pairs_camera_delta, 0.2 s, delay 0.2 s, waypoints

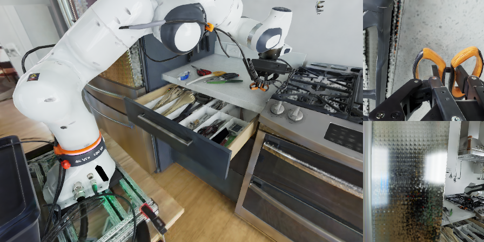R 397 -177 897, 10 66 74, -88 -29 38, 28. Camera 426, -2 -81 -58

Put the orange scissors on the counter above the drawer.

position x=+14 y=+14 z=+23 rotation rx=-2.5 ry=+0.4 rz=-1.3 grip=-28
